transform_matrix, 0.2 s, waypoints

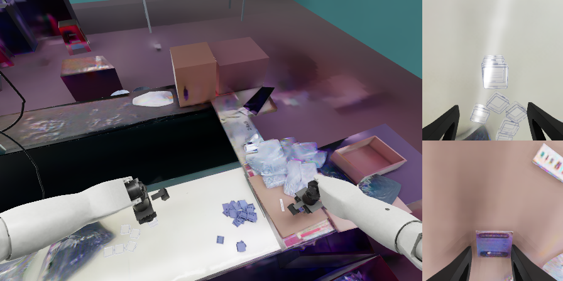R 537 -368 31, -1 -1 -100, 87 48 -2, 38. L 472 320 130, 1 0 -100, -88 -48 -1, 67. Base. Camera 161 59 980, 63 0 -77, 0 -100 0
right matrix: -0.485 0.875 -0.013 0.537 0.875 0.485 -0.010 -0.368 -0.002 -0.016 -1.000 0.031; gripper: 0.038
left matrix: 0.480 -0.877 0.011 0.472 -0.877 -0.480 -0.003 0.320 0.008 -0.009 -1.000 0.130; gripper: 0.067
base: 0.000 0.000 0.000

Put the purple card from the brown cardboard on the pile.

right matrix: -0.484 0.875 -0.003 0.538 0.875 0.484 -0.008 -0.367 -0.006 -0.006 -1.000 0.030; gripper: 0.030
left matrix: 0.479 -0.878 0.013 0.473 -0.878 -0.479 -0.003 0.320 0.009 -0.010 -1.000 0.130; gripper: 0.069
